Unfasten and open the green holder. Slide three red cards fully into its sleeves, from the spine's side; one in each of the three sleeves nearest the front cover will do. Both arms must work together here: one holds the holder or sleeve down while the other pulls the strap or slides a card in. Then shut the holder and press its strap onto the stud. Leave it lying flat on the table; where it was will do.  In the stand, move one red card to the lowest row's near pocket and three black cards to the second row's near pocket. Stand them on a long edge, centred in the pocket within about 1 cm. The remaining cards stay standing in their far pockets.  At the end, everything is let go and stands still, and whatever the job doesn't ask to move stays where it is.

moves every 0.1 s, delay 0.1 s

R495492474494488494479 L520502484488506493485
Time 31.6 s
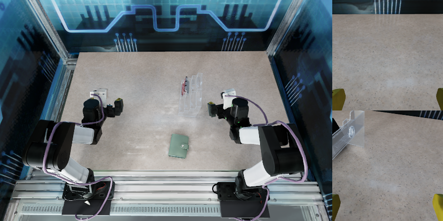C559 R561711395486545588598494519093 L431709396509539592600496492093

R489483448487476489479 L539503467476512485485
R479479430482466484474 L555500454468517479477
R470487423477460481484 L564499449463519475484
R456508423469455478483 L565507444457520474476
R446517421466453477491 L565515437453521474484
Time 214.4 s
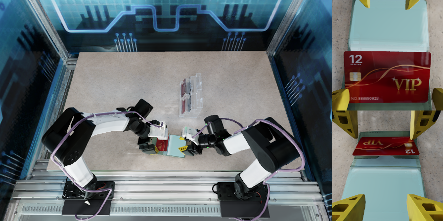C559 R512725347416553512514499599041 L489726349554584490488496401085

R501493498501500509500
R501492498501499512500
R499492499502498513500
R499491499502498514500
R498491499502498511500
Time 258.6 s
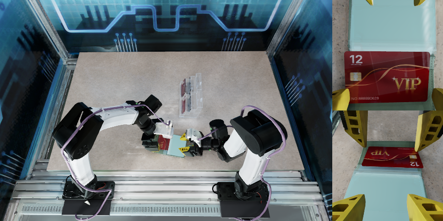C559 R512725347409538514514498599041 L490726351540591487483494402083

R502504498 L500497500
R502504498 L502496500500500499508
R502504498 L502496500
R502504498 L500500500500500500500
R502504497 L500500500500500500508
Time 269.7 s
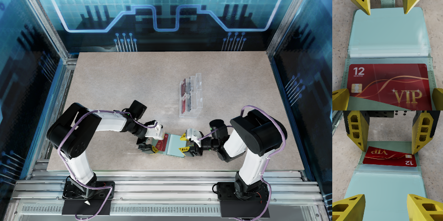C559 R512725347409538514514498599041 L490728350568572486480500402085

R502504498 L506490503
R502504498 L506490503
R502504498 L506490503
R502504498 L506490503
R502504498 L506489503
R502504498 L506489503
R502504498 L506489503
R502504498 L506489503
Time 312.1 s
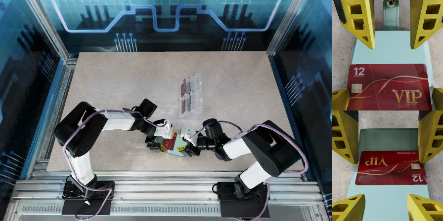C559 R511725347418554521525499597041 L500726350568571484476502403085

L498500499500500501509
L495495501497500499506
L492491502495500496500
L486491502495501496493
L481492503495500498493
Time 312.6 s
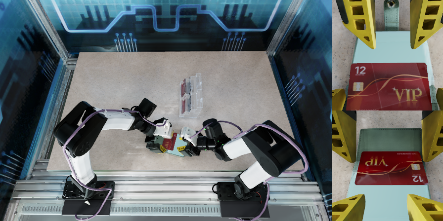C559 R511725347418554521525499597041 L499726351570570484476501403092

L483493500496501499500
L484494499497501499491
L486493497497502499491
L488493497
L491494495498502500491
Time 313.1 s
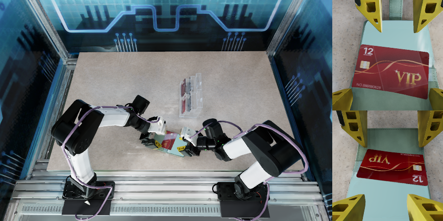C559 R511725347418554521525499597041 L494726354571569483477500403078

L493494495498501500492
L494495495498501499487
L495496495497500499491
L495497495497500500487
L495498494497500500491
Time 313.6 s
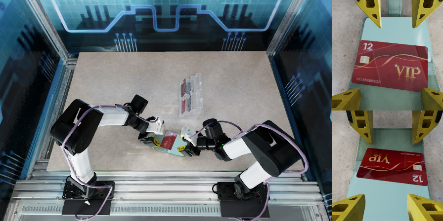C559 R511725347418554521525499597041 L492726354571569483476501403060

L495499494497500500487
L495500494496500500491
L495502493496500500500
L496502493496500500500
L496504493496500500500
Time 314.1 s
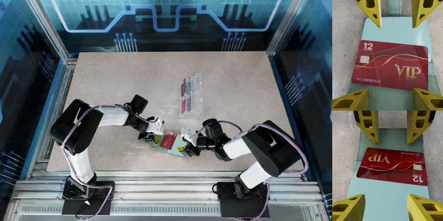C559 R511725347418554521525499597041 L492726354571568483476501403045

L497504493496500500500
L497504493496500500500
L497503493496500500500
L497502493497500500500
L497502493497500500500
L497502493497500500500
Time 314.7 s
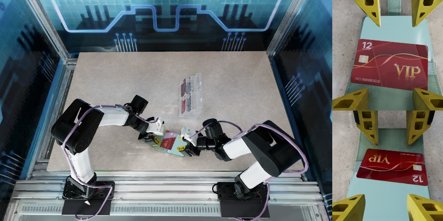C559 R511725347418554521525499597041 L492726354571568482476500403045

L498500496
L499500498
L499500499
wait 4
L500501500
L501502500
L503502499
L506502499
L507502498
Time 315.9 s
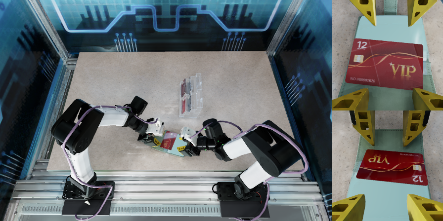C559 R511725347418554521525499597041 L492727353571568481475499403045

L509502498
L511502498
L513501498
L514501499
L516501500
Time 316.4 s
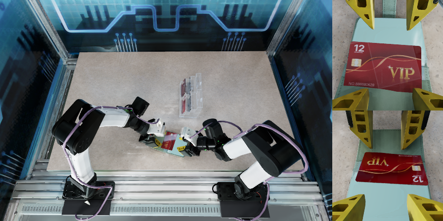C559 R511725347418554521525500597041 L493727351571568480476496403045

L517501500
L520500500503501499500
L521500499503501499500
L523499499504502498500
L524498499504503498500
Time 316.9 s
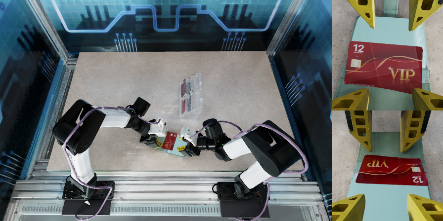C559 R510725347418553521524500597041 L494727351570569481479494402045

R501502501 L522498499504503498500
R502502501 L520498499503503497500
R502502501 L520497499503504497500
R502502501 L520496499504504497500
R502503501 L519496499504504497500
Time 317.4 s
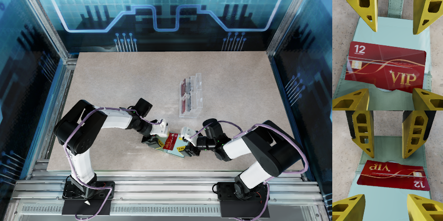C559 R510725347418553520524500597041 L496728351569570482480495402045

R502503502 L518496499503504497500
R502503502 L517496499503504497500
R502503502 L515497500502503497500
R502503502 L512497500502502498500
R502503502 L509498501
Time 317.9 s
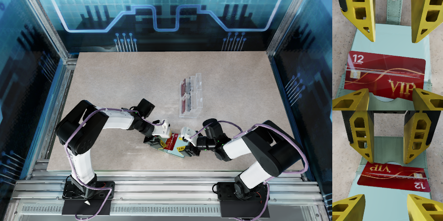C559 R510725347417553520523500597041 L498727350570569481477497403045

R502503502 L506499502
R502503502 L503500502
R502503502 L502500502
R502503502 L502500502
R502503502 L502500502
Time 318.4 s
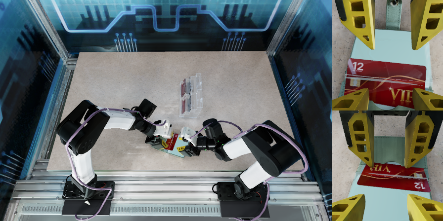C559 R510725347417553520524500597041 L500727350571568481476497403045

R502503502 L501500502
R502503502 L500500502
R502503502 L499500502
R502503502 L499500502
R502503502 L499500502
R502503502 L499500502
R502503502 L499500502
R502503502 L499500502
R502503502 L499500502
R502503502 L499495502
R502503502 L499490502
R502503502 L496488503
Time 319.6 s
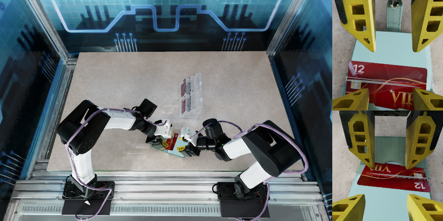C559 R510725347418553520524500597041 L501727350571568481476498403045

R502503502 L492486502
R502502502 L485489503
R502502502 L482489503
R502501502 L480490504
R501501501 L483490501
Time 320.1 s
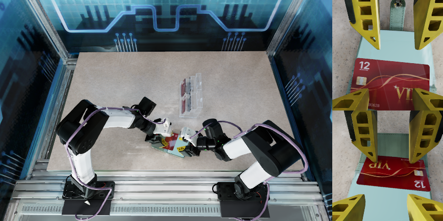C559 R510725347418554520524500597041 L499726352571568482476498403045

L485491499
L486491498
L485491499
R501501501 L484490498
L484490498
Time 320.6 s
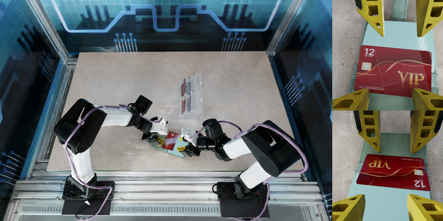C559 R510725347418554520524500597041 L496726354570569482477499403045

L487490497
R501501501 L491489496
L494488495500502497500
L495488495499502497500
L495488495499501497500
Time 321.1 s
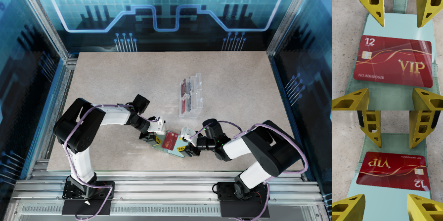C559 R510725347418554520524500597041 L493727354569570482477498403045

L497489495499501497500
L499492495
L499497494
L498502495
L498503497
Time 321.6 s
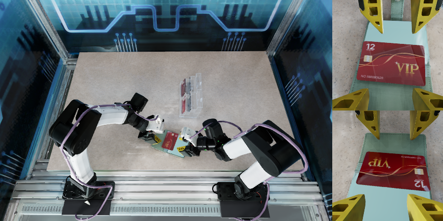C559 R510725347418554520524500597041 L492723354571568482475500403045

R501501501 L498502498
hold
hold
hold
R501501501
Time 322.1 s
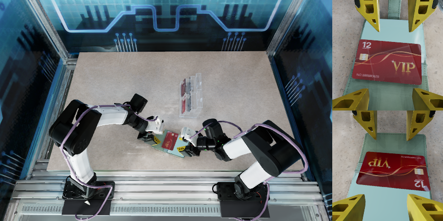C559 R510725347418554520524500597041 L492724353571568481475498403044

R501501501
R501501501 L501503501500502500500
L502505502500504500500
L504507502500506500500
R501501501 L506509503500507501500
L507511505500507501500
R501501501 L507511504499507501500
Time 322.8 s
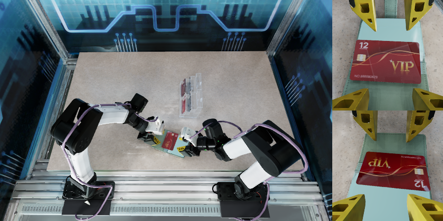C559 R510725347418554520524500597041 L492724353570568478471499404044

L508509501499505500500
L508508500499504500500
L509506499
L510507500
R501501501 L512507499
